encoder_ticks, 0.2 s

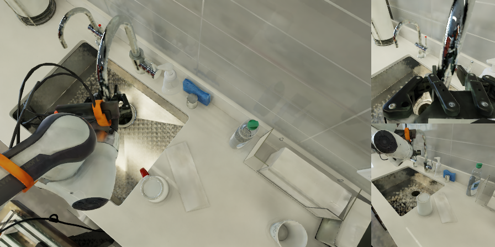R joints 0 -8 1 -140 106 144 53, 597 92 244, 70 58 -42, 64 -77 0, 42. Camera 476 -257 940, 22 15 -96, 56 -83 0
2045,1960,2060,460,3253,3686,2656,42

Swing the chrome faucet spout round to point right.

2019,2000,2026,500,3178,3629,2677,42
